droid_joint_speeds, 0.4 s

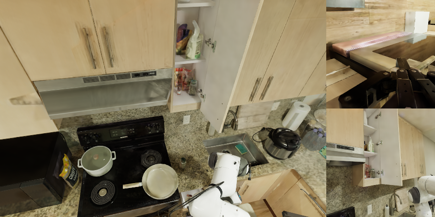R joints -35 89 -8 -102 67 133 -105, 197 -118 -72, 0 70 -71, 4 71 70, 1. Camera -218 289 1463, 74 -16 -65, -21 -98 0

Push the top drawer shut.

[-0.12, -0.02, 0.13, 0.04, 0.20, 0.05, 0.16, 1.00]
